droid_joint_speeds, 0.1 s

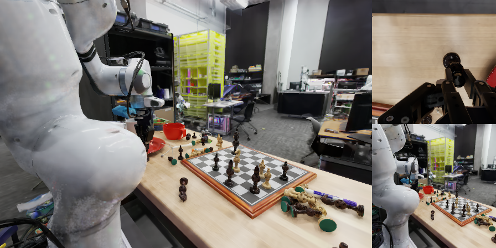R joints 20 -16 29 -148 9 134 42, 281 317 93, -1 -2 -100, 0 100 -2, 16. Camera -32 -309 361, 63 73 -25, 75 -66 -1

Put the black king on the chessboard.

[-0.04, -0.13, -0.13, 0.16, -0.03, -0.29, -0.13, 1.00]
